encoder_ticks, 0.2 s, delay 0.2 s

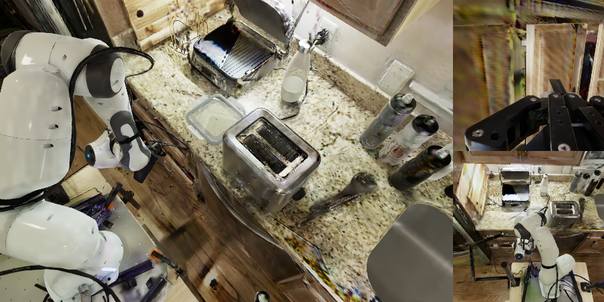R joints 33 48 8 -134 -136 133 85, 368 244 -164, 65 -2 -76, -76 2 -65, 0. Camera 196 -345 872, 32 35 -88, 73 -68 0
2423,2597,2137,522,495,3560,3017,0

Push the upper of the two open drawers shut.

2410,2734,2123,644,441,3545,3028,0
